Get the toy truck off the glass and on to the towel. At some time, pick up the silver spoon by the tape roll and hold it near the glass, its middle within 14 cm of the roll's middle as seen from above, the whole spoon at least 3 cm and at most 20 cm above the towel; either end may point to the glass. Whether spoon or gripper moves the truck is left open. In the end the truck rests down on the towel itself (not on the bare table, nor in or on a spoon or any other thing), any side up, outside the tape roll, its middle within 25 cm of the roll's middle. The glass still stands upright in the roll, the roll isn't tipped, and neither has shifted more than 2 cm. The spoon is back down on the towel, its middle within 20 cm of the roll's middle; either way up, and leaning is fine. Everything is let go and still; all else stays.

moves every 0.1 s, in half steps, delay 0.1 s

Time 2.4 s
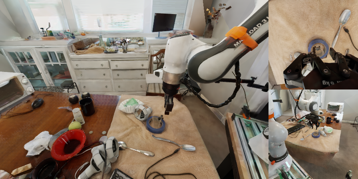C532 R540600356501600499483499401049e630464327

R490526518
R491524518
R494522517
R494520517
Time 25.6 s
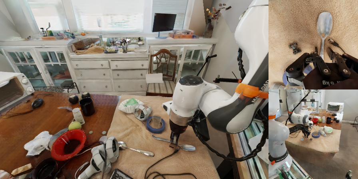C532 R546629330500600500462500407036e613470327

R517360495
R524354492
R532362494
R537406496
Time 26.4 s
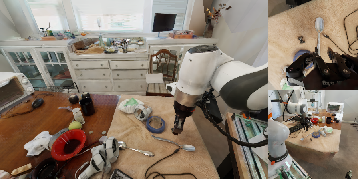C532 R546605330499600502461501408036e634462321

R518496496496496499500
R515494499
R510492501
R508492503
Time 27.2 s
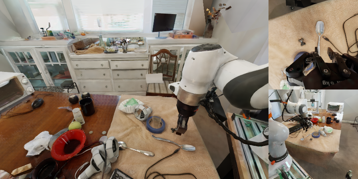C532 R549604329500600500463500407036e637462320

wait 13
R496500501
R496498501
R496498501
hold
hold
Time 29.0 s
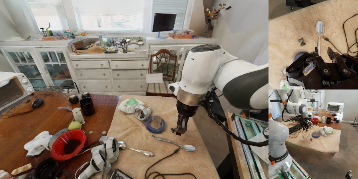C532 R548604329500600500463500407036e637462320

hold
hold
hold
hold
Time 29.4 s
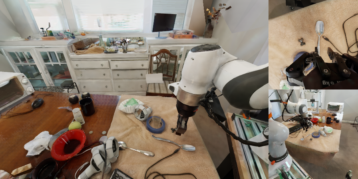C532 R548604329500600500463500407036e637462320

hold
hold
hold
hold
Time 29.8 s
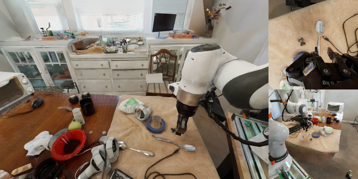C532 R548604329500600500463500407036e637462320

hold
hold
hold
hold
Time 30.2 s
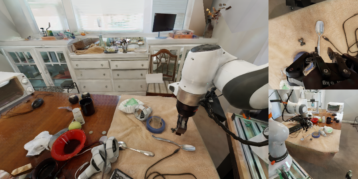C532 R548604329500600500463500407036e637462320

done
